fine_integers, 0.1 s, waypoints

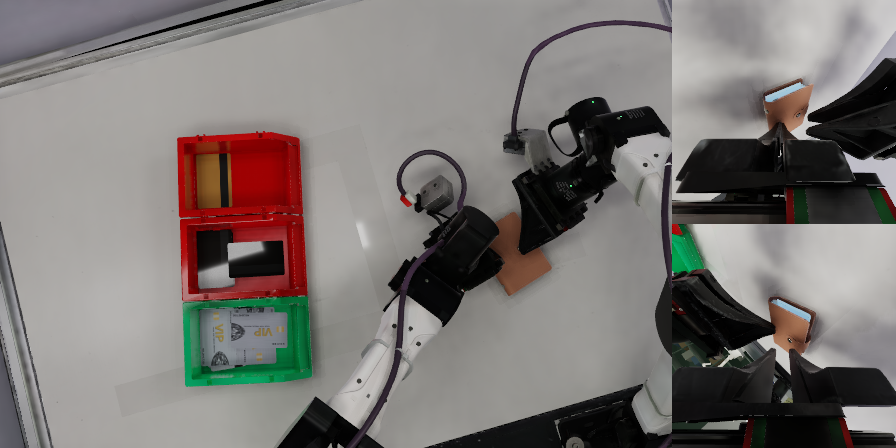R 307 -236 55, -21 63 -75, 20 -72 -66, 20. L 295 -184 34, 18 -57 -80, 24 -77 59, 0. Camera 294 66 1162, 10 -3 -99, -27 -96 0
30728,-23631,5521,-24013,-3358,1657,2023,29521,-18444,3384,24800,3823,1233,0

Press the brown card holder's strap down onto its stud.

30670,-23317,4557,-23944,-3511,1572,0,29472,-18231,2865,24992,3901,1266,0
